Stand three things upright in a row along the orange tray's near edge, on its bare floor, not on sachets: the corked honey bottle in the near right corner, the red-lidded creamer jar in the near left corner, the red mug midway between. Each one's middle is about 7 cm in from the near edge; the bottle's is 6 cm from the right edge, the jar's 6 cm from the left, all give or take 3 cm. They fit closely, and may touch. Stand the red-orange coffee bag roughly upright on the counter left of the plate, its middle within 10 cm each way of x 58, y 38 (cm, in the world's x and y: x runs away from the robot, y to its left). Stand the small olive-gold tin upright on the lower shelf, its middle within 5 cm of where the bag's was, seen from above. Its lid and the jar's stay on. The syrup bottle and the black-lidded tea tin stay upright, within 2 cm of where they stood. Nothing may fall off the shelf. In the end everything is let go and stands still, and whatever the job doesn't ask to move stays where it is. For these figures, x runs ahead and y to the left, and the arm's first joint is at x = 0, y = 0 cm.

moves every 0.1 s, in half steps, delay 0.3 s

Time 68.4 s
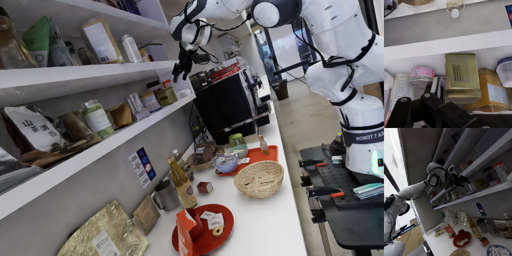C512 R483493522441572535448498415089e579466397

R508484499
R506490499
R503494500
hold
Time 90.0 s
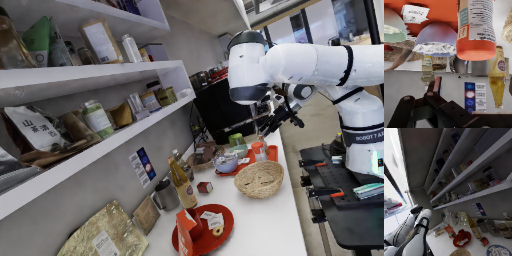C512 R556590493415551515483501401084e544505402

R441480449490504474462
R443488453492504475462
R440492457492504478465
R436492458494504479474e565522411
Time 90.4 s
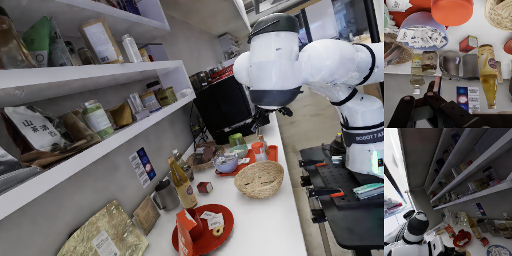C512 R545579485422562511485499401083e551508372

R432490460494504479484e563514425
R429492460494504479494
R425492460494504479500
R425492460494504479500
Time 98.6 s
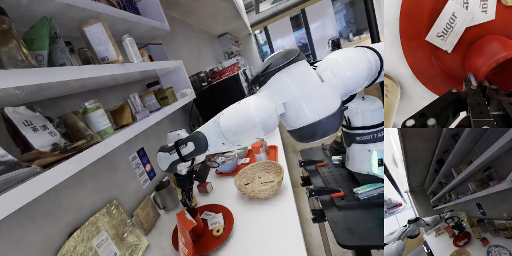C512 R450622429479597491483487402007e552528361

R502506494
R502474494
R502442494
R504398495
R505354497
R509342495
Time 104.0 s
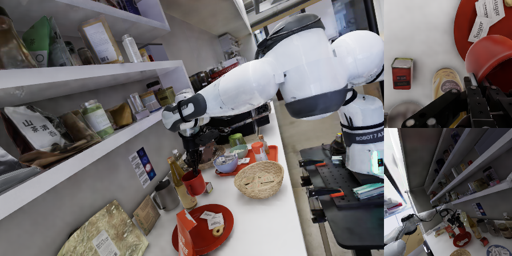C512 R470592450478597498450487414007e558515357

R588480551499534502494
R588480551500534500494
R588480551498534499494
R588482551498534499494
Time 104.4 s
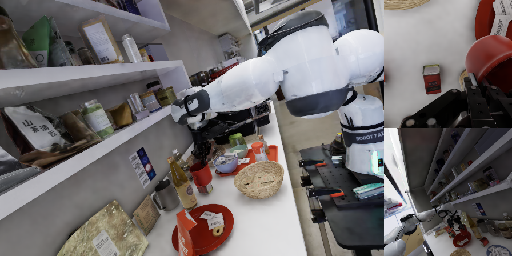C512 R481590459477597502436487424007e559514356

R585482551500532500494
R584482555500534500494
R586482559500534500494
R586482559498534499494
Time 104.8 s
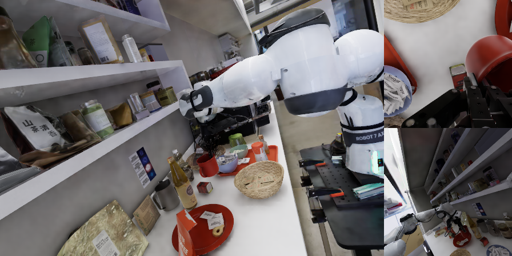C512 R492588468478597506424487437007e559513357

R585482561498534499494
R585482561500534500494
R583482560500534500494
R584482558500534500494
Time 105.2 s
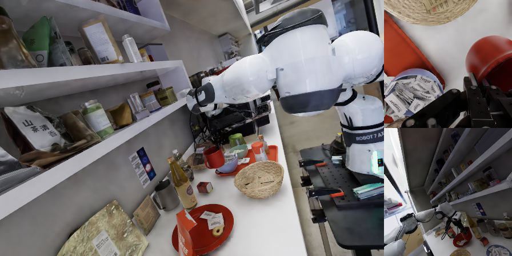C512 R503586477479597510414486451007e558513358

R584482558500534500494
R583480560500532500494
R583480560500532497494
R583480560500534497494
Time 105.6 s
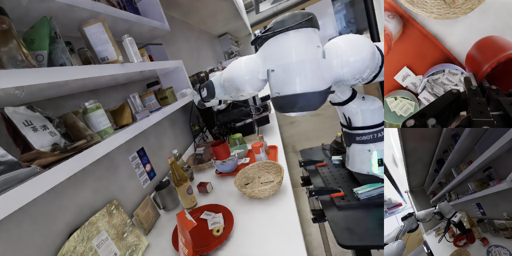C512 R514584487480597513407486467007e555512362

R581482558500534497494
R581482558500534500494
R584482558500534500494
R583482557500534500494
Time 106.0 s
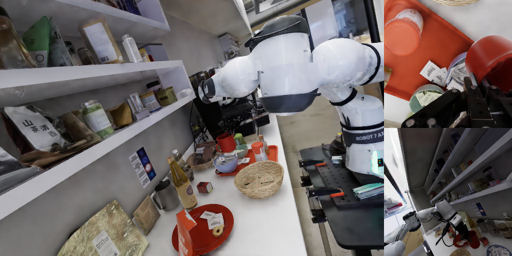C512 R525582497483597517402486484007e552511367

R584486555500534497494
R585492554500532497494
R584496552500532497494
R583514544501528498494
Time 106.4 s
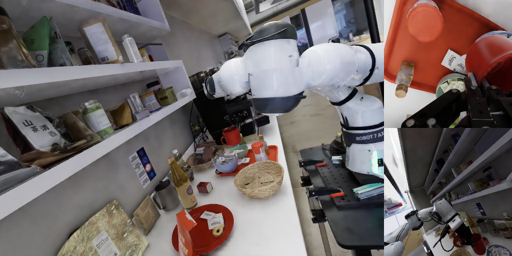C512 R536580506486597519401485501007e549511374

R582532533501524498494
R578548525500522497494
R565566509500516500494
R555576498502510501494
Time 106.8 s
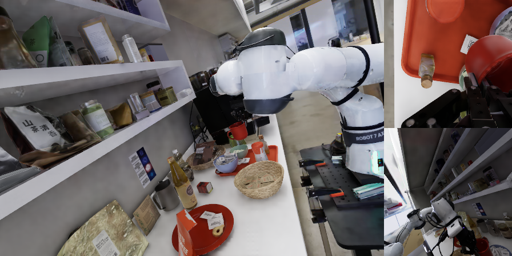C512 R548581515490597521402486517007e545512381

R549582491503506503494
R548584485
R548584482
R549582483
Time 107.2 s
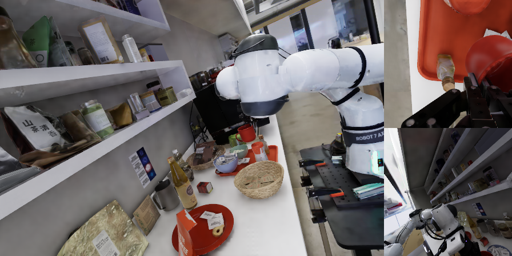C512 R558590516492598520404487526007e543513386

R544580487
R540572492
R535562495504496501494
R527538499506496499494
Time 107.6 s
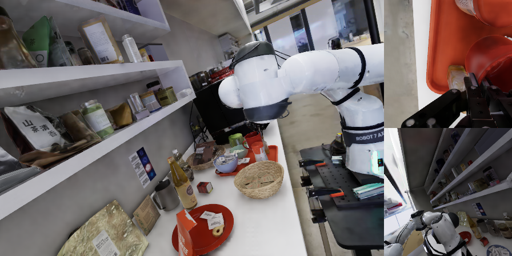C512 R563604514492598520405487527007e542517386

R523530500506496499494
R519526502504496501494
R519524502504496501494
R520522504504496501494
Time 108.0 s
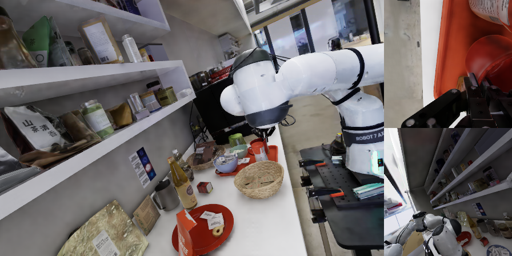C512 R566614512493598520405487527007e541521387

R519518505506496502494
R516518505507496501494
R516516505506496499494
R516516505
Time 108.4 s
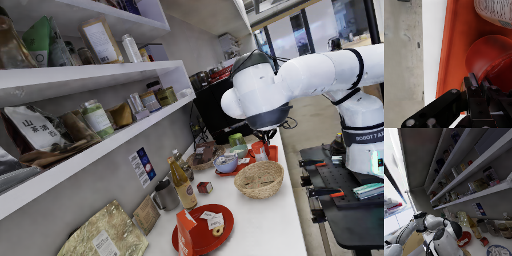C512 R567618511493598519405487527007e541522388

R515516507
R514512509504496501494
R514506509504498501494
R514500509504498501494
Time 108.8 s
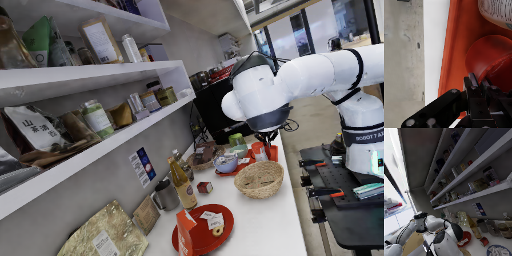C512 R567621511493598520405487527007e541523388

R514498509506496502494
R512498507506496502494
R513498506506496499494
R513498503
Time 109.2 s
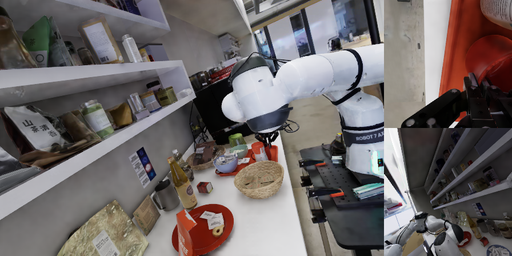C512 R567622511493598519405487527007e540524389

R511498499
R507498498
R503498497
hold
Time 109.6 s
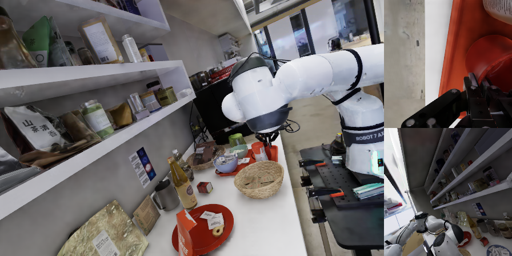C512 R568622512492597521404487526007e540524389

hold
hold
hold
hold
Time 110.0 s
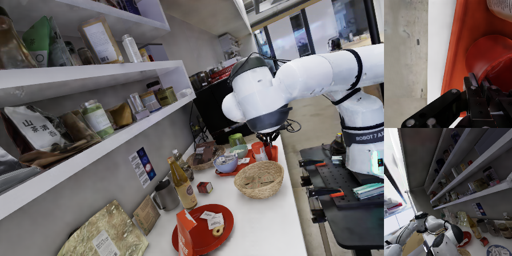C512 R569622512493597522404487525007e540524389

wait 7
R500504500
R500510500
R500510500
R500508500
R500506503499502502525
R500504503500502500525
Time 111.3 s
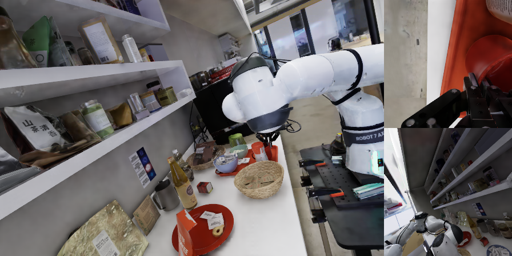C512 R569622512492597522404487525007e540524389

R500504503500502500524
R502506501499500502514
R500506500499500502505
R500506500
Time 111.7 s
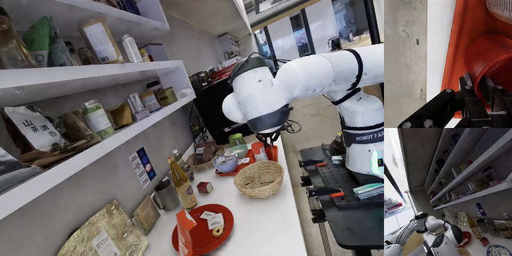C512 R569622512492597522404487525021e540524389

R501506498
R501506498
R501506498
hold
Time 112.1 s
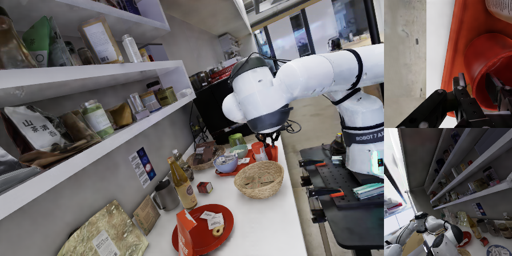C512 R569622512492597523404486525032e540524389

hold
hold
R497470500
R497440500
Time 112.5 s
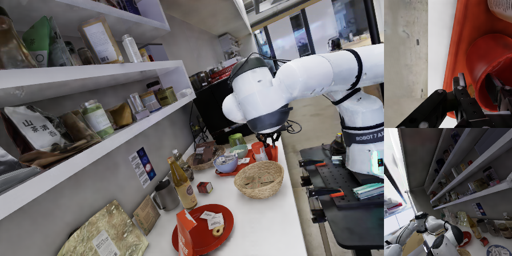C512 R570623512492597522404486526032e540524389

R496394499
R498362490
R498344483
R499340476494502501500
R499354473494504501540
